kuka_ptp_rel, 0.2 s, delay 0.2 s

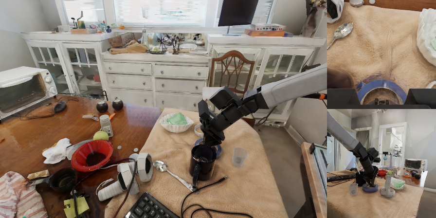R joints 2 117 80 -16 -13 -18, 482 42 36, 58 24 -78, 40 -91 1, 22. Camera 380 542 489, 45 -73 -51, -85 -52 0

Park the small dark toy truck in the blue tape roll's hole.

PTP_REL {A1 -0.05, A2 0.76, A3 0.01, A4 0.04, A5 -0.05, A6 -0.05}
GRIP(0.0)
